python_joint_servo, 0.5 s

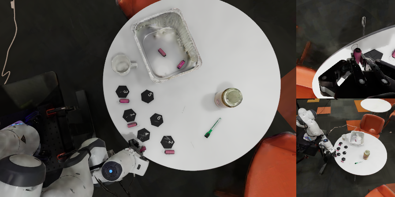R joints -40 40 8 -134 -37 189 -3, 489 -195 38, 28 2 -96, -8 100 0, 19. Camera 564 -71 1207, 2 9 -100, 96 -28 0
arm.servo_j([-0.697, 0.700, 0.132, -2.346, -0.639, 3.296, -0.045])
arm.gripper.move(0.019)

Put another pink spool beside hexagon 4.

arm.servo_j([-0.654, 0.769, 0.126, -2.277, -0.642, 3.323, -0.049])
arm.gripper.move(0.000)
